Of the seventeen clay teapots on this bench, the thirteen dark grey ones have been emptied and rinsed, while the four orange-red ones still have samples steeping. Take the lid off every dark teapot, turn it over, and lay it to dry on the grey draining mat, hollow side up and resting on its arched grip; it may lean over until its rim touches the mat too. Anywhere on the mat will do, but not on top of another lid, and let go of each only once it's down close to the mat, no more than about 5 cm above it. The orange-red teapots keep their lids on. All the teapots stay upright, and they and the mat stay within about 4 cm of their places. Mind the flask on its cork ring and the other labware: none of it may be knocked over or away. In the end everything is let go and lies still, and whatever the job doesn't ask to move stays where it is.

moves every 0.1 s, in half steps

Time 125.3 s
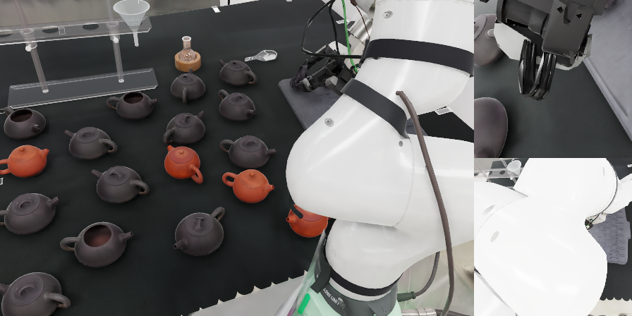C546 R549659480431570518517492598054e559539388

R590548555487508533490
R551544549496502524490
R523538544502496520490
R496526537506494518490
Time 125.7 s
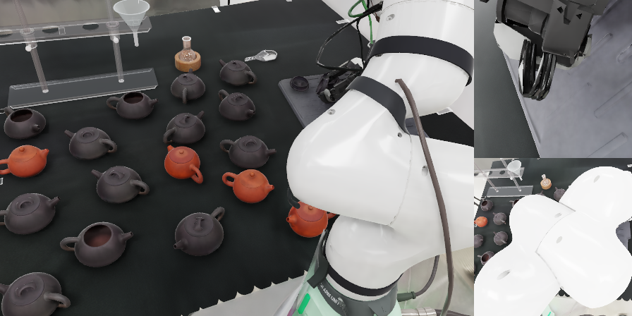C546 R566672484427566517524502597054e569555397

R481512530508492517490
R476498524508494517490
R474488523508494517490
R474476521510496517490
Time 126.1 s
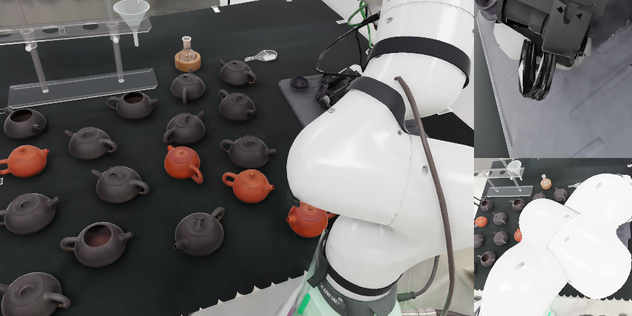C546 R567677485427566515523502597054e570560399

R474474521510496515490
R474474521510496515490
R474474521510496515490
R474474521510496515490
R474474521510496515490
R478478516507496513490
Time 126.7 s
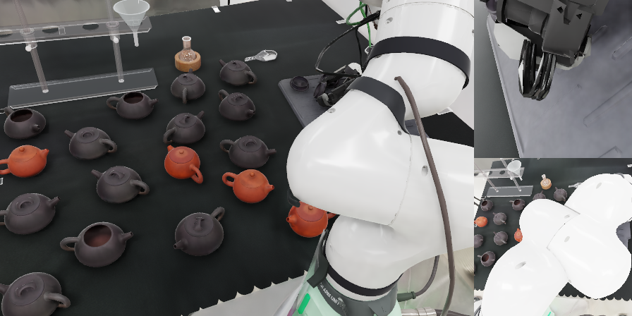C546 R565676486424563516522501598054e570560400

R485484512503498510490
R494490505503500506490
R502494502
R504498498
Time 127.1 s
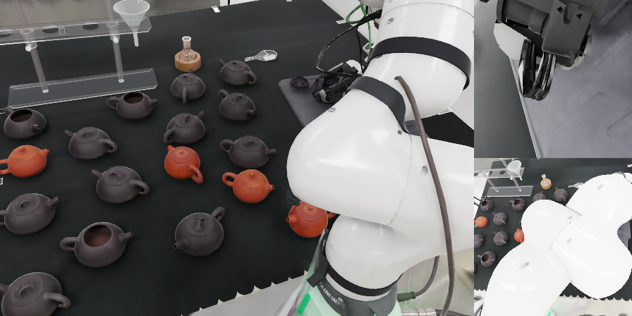C546 R563674488422560517521500598054e571561400

hold
hold
hold
R496500498
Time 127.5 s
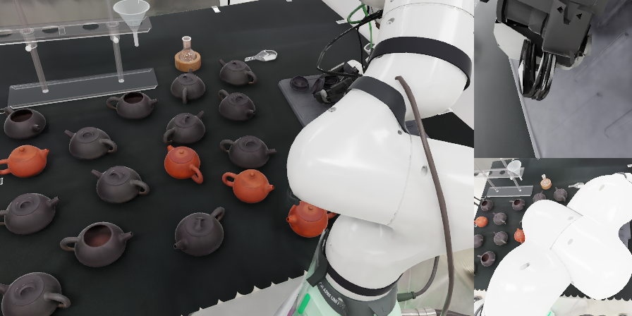C546 R564674488422560517521500598054e571561400

hold
hold
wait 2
R500500498498500498521
R500500498498500498521
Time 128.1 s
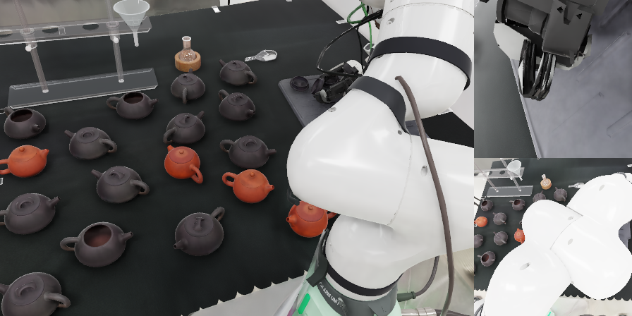C546 R563674488422560517521500598058e571561400

R500500498498500498514
R500500498498500498510
R500500498498500498507
R500500498498500498505
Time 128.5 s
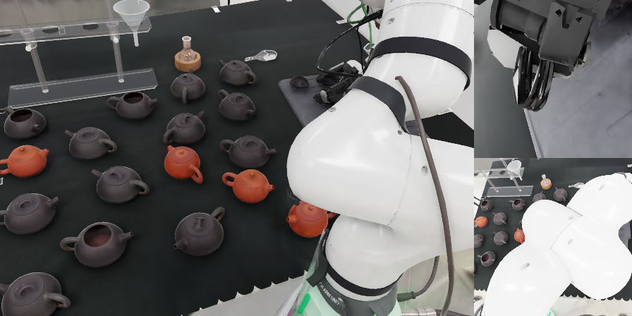C546 R563674488422560517521500598066e571561400

hold
hold
hold
hold
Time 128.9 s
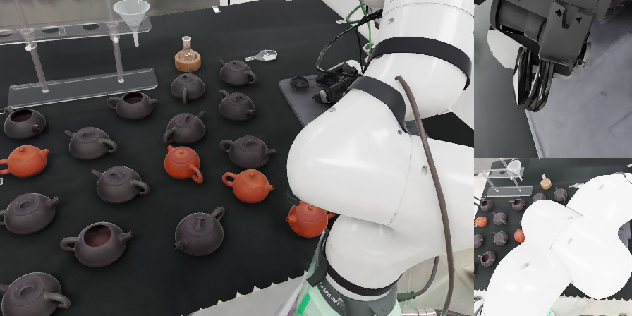C546 R563674488422560517521500598066e571561400

R502498498
R504498498
R504498498
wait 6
R498490496
R495478494
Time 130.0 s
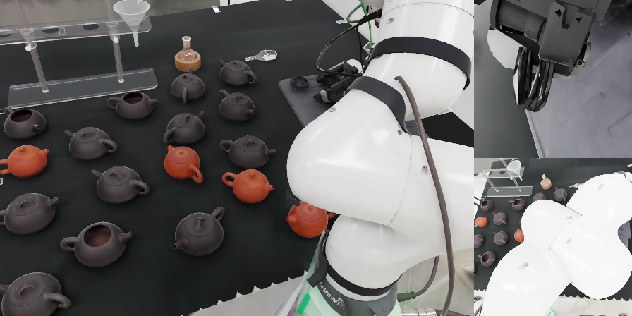C546 R563673488422561517521500598066e570560399

R478448484
R461422474502498498500
R425404451505494491500
R394394430508490483500
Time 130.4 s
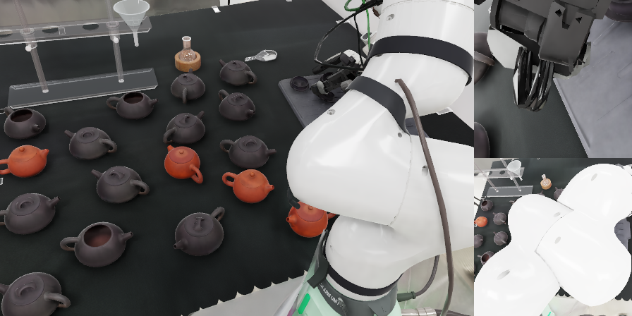C546 R557664485422561515519500598066e567552395

R362400409513484473500
R343412393518480464500
R329426381522476460500
R327436375524474455500
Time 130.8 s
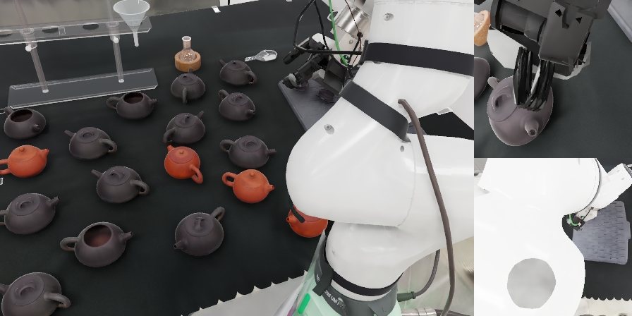C546 R534651472432572511506491599066e553532380

R326446373525472453500
R327452375527470453500
R327458379529470453500
R330462384532468455500
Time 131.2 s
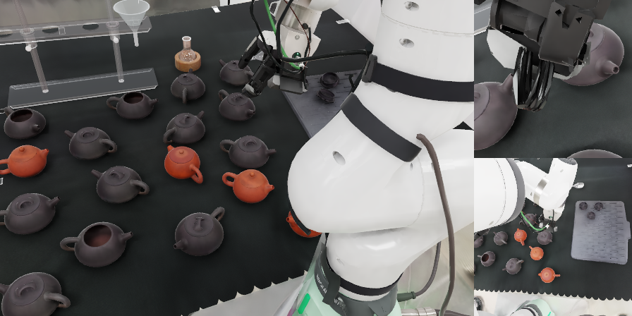C546 R506645454450586509486481597066e543519359

R334468390532468455500
R337472396532468457500
R337476402530470457500
R336478406530470459500
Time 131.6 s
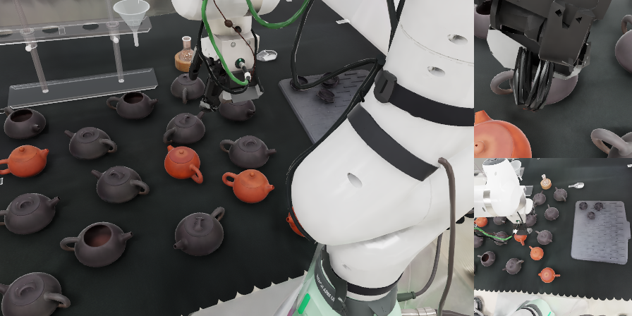C546 R481641436471595514463475590066e538515345

R330482409530468459500
R328484409528468459500
R322488407524468457500
R312490410524468457500
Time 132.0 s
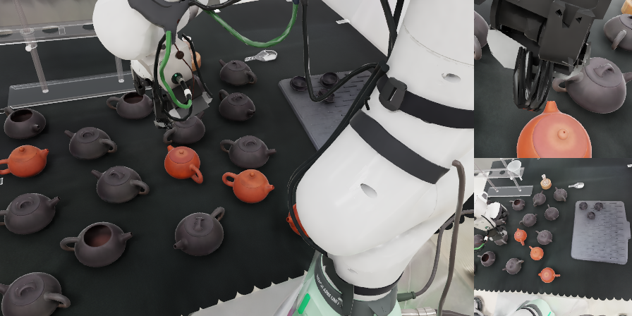C546 R457639419491596526442474577066e532515341

R305500415522468458500
R297514418520470456500
R297526420516472458500
R297534422514474458500
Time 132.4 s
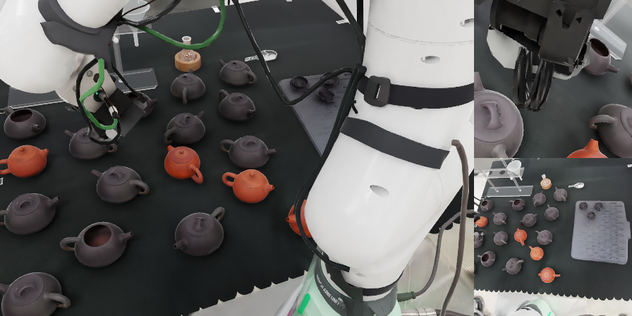C546 R432636403507592539424480562066e518521346

R306540425512478463500
R312544428511480465500
R324546433509484469500
R335544436509486471500
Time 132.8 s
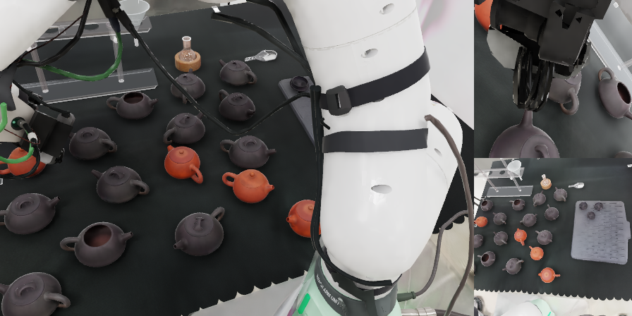C546 R408639390518585549413490549066e495536350

R356544444506490477500
R370544451504492479500
R400540466501494486500
R422534480497496488500
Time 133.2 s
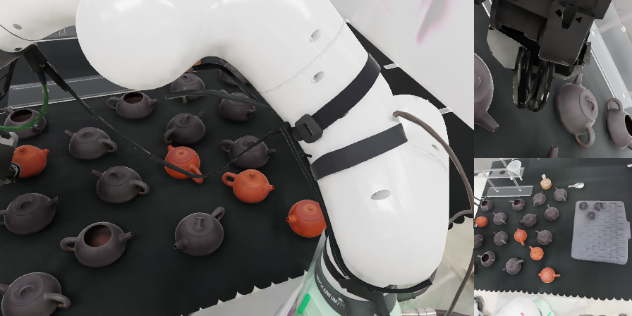C546 R393642382523580556410496544067e479553346

R449526493493500495500
R468520503492502497500
R479514508492502499500
R485512508492500499500
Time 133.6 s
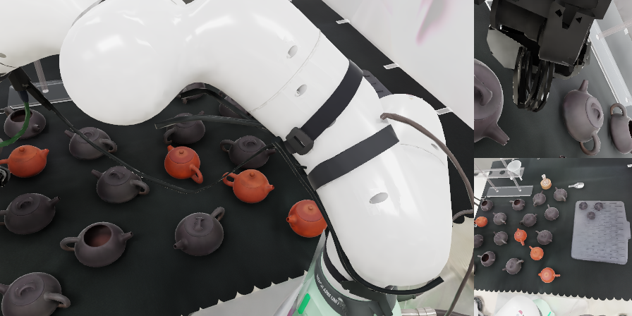C546 R388644381525579556410497544067e474562343

R488512503494498499500
R490516501494498499500
R492516501494498499500
R492514501
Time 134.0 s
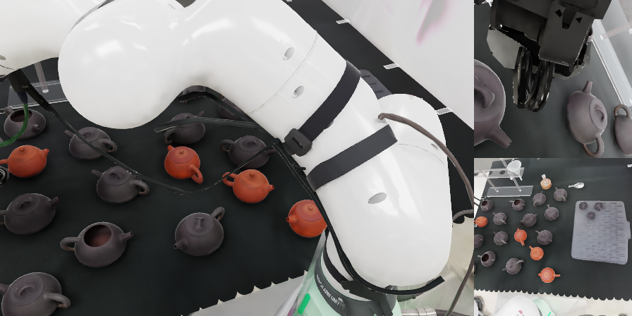C546 R387644381525580554410499544067e474563343

R494508501
hold
R500496498
R500494496
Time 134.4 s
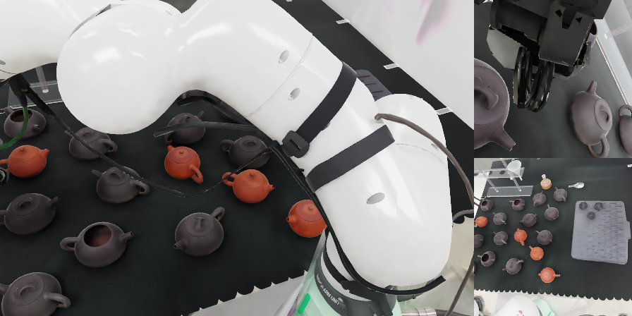C546 R387646381525581553410499544067e473565343

R502494496
R502496496
hold
hold
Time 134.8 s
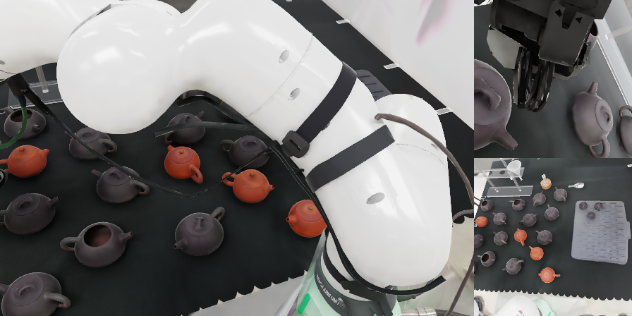C546 R386646381525581553410500543067e473565343

R504498502
R504498502
R504498502
R504498502
R504498502
R504498502
R504498502
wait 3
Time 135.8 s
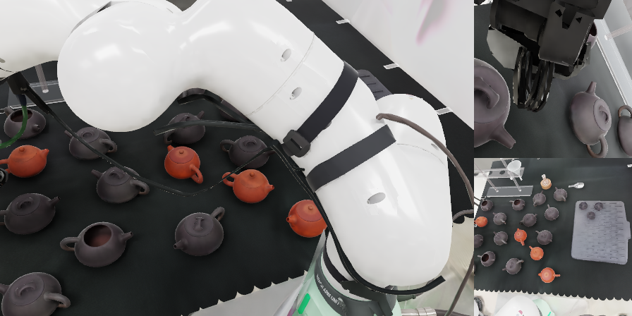C546 R387645380525581553410500543067e473564343

R500502504
R498502504
R498502502
R496502500
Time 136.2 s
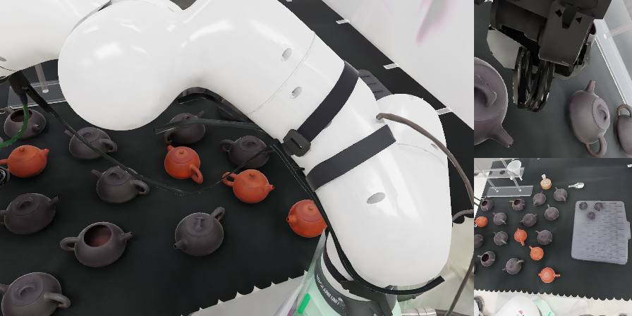C546 R387645381526581553410500543067e473564344

R496502498
R496502498
R500508498502500500500
R504512498506500499500
R516528494514500495500
R523542494523500490500
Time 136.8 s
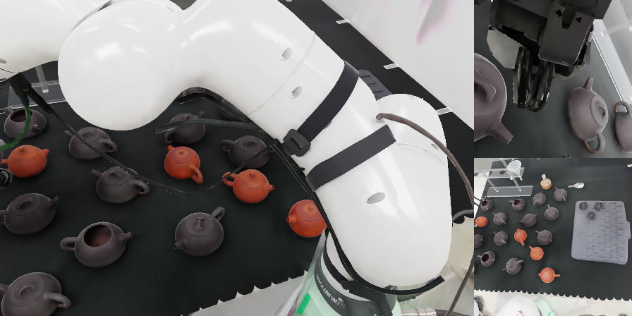C546 R388646381526579555410499544067e473564344

R531560491534498482500
R537574490544498477500
R535582490548500473500
R531586493550500473500
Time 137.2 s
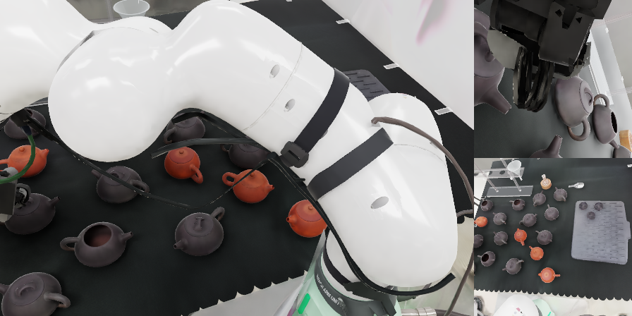C546 R395657380533563570410499543067e470570338

R522580498538502480500
R512574503529502487500
R503558506516504494500
R499540510510504497500
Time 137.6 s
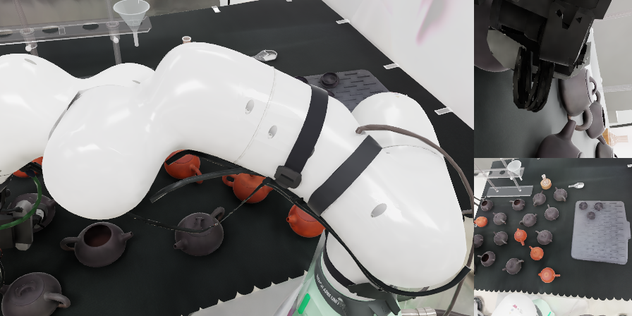C546 R398669380536551578409500542067e467582334

R497524508506504499500
R494514505
R494508501
R494504499
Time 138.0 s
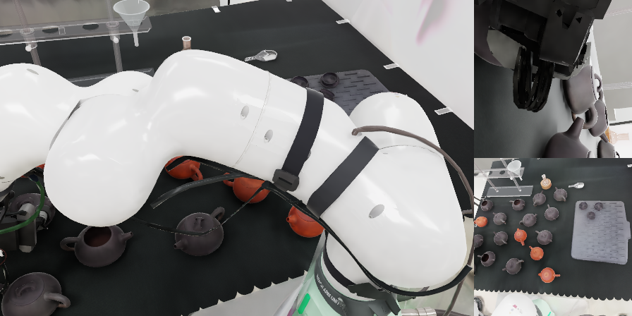C546 R398671381537550578410499543067e467585334

R494504497
R494504497
R494504497
R494504497
R496504496
R496502498
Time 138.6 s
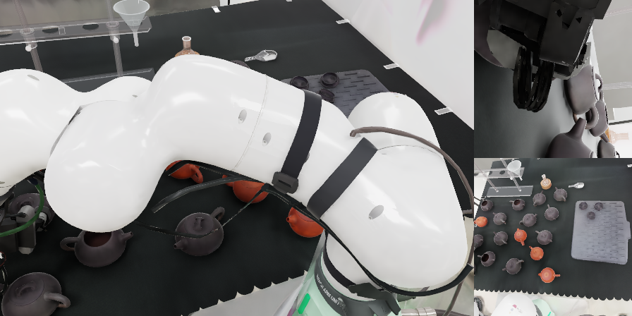C546 R398672381537550578410499544067e466587333

R496498498
R496496500
R498494502
R500496502
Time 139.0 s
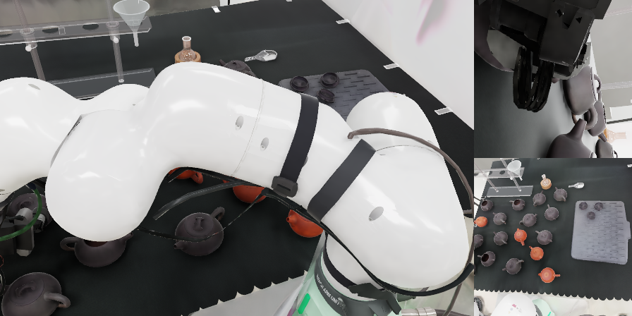C546 R397672381538549579410498544067e466589332

hold
hold
hold
R502498502498500498466
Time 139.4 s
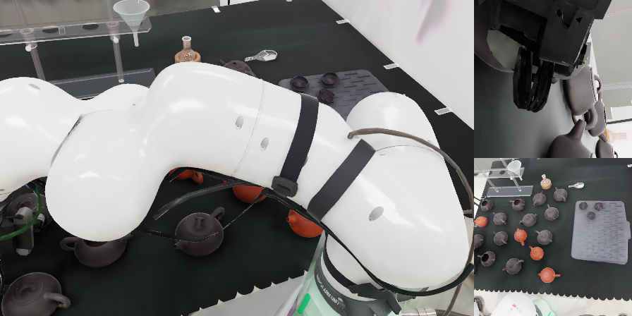C546 R397672381538549578410499544064e466589332

R502498502498500498466
R502498502498500500475
R500498500498500500483
R500498500500500500483
R500498500500500500483
R500492500
R500484500
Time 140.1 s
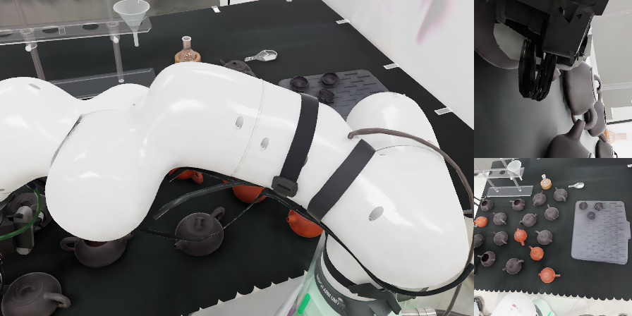C546 R397671381538549578410499544054e466588332

R502464502
R502446502
R513428505498500502490
R523418510496502504490
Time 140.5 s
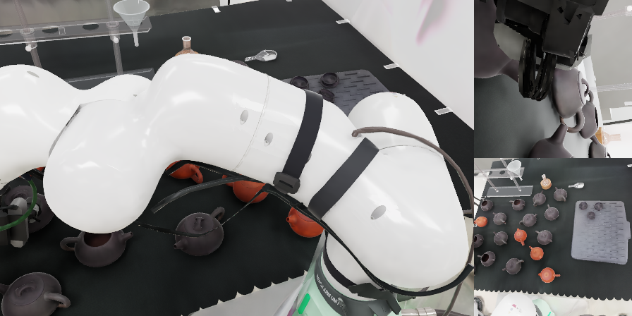C546 R397665382538549578410499544054e467583333

R544422518487504511490
R561432522478508520490
R581448526469510531490
R600452530466514540490
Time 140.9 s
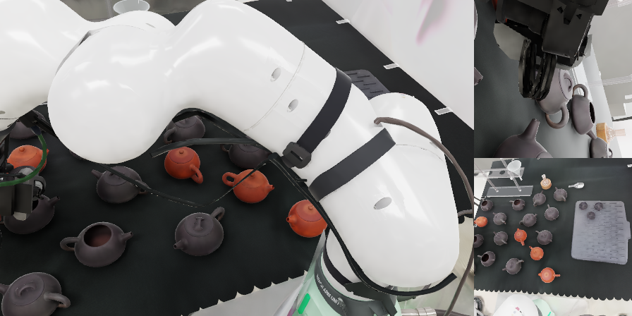C546 R401655387535560572411496546054e473564340

R620458534462516544490
R636462537463518548490
R651468541461520550490
R661472542461520550490
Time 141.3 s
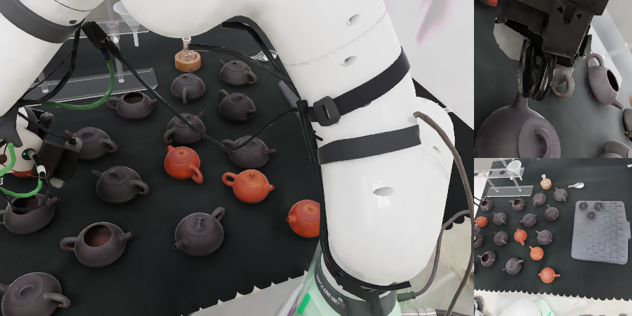C546 R416650396524580556417487554054e493539350

R671476545459520550490
R676478547457518553490
R676478551457518553490
R672480553459518552490
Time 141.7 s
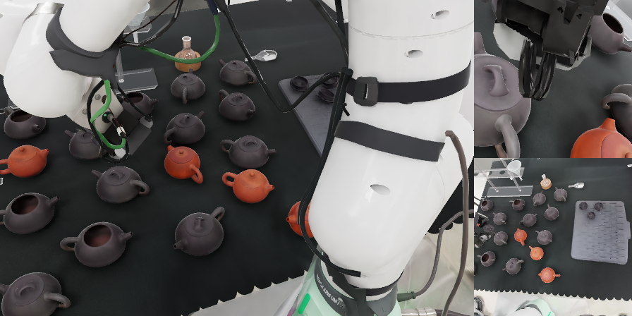C546 R441649407508594533426483565054e517522350

R664480556463518550490
R654484557465518550490
R644488556467518548490
R637490559468518545490
